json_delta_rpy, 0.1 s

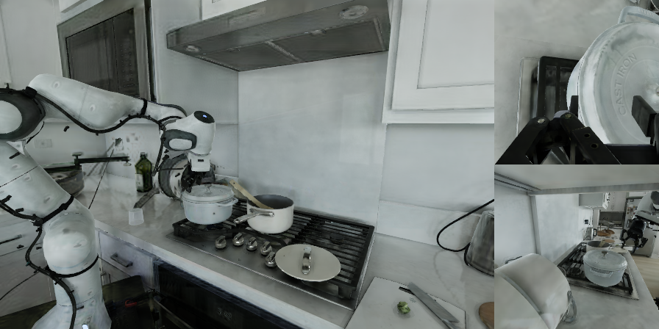R 411 136 219, 6 57 -82, 86 39 33, 55. Camera 69 -796 477, 54 83 -17, 84 -55 0

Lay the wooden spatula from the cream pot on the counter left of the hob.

{"arm": {"position": {"x": 11.2, "y": -9.8, "z": 2.8}, "rotation": {"roll": -1.0, "pitch": -0.5, "yaw": -0.2}}}
